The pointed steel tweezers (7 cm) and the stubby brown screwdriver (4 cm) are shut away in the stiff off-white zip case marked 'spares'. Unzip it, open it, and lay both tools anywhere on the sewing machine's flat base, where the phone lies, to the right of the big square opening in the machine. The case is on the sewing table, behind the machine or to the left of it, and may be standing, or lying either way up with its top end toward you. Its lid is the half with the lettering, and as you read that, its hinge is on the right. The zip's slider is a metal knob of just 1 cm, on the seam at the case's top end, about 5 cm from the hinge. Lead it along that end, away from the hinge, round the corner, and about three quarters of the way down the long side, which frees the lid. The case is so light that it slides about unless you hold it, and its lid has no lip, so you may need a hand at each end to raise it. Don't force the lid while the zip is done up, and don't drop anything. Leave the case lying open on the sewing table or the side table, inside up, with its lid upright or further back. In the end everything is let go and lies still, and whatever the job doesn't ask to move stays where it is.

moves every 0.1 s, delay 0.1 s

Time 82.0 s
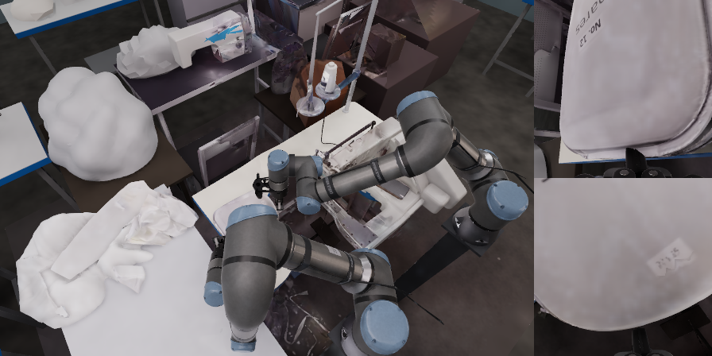C555 R511788414504600496495505600000 L454791382495553585534581452003

R494474504 L500478504485500490498
R495478504 L500482503487500492498
R494477505 L500481504487500492498
R494477506 L499481505486500491498
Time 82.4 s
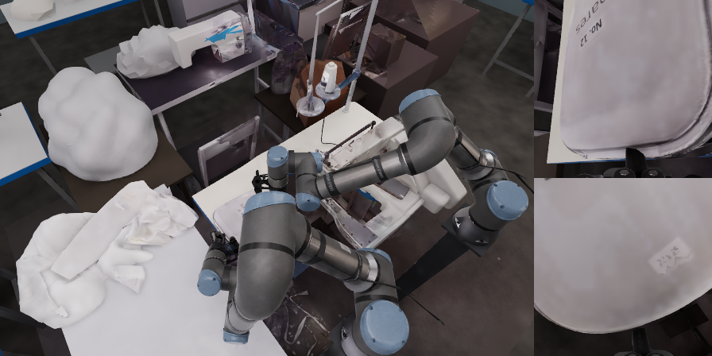C555 R510784415504600496495505600000 L454787383500562578541572443003

R493475507 L499479506485500490498
R494479506 L499483505487500492498
R493478507501500502500 L499482506487500491498
R493478508502500502500 L498481506486501491498
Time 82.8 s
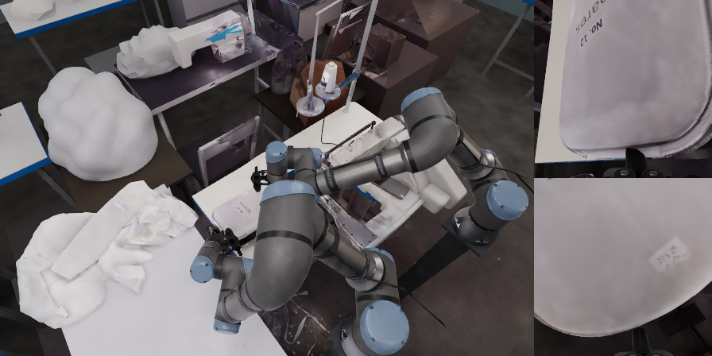C555 R509779417504600496495504600000 L453783384504571570546561436003

R492477509504500503500 L498480507485501490498
R493480507503500503500 L498483507487501492498
R492480509504500503500 L498482508487500492498
R491480509505500504500 L497482509486500491498
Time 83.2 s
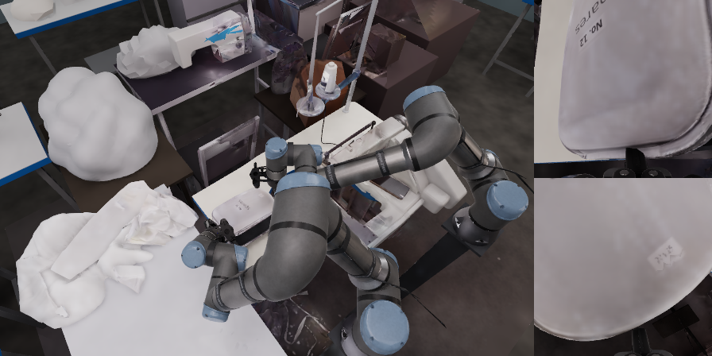C555 R508775419502600498495502600000 L452779385510578562550550429003

R491479511505500504500 L496481510485500490498
R492482509505500504500 L497484508487500492498
R491481510505499504500 L496484509487500492498
R490481511505499504500 L496483510486500492498
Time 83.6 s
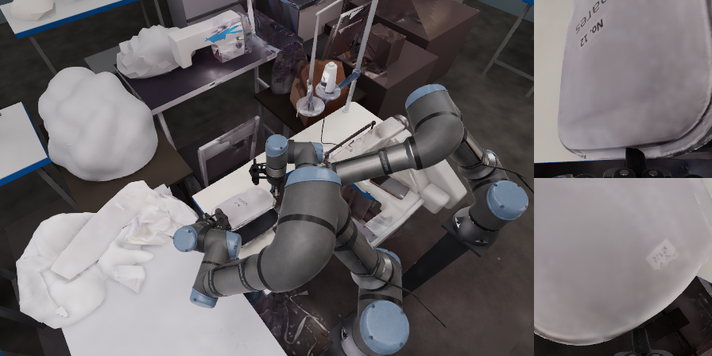C555 R506772421499600502495498600000 L451775387516583553553537424003

R489480512505499504500 L495482511485501491498
R491483510504500504500 L496485510487501492498
R490483511505500504500 L495485511487501491498
R490484513505500504500 L495487512486500491498
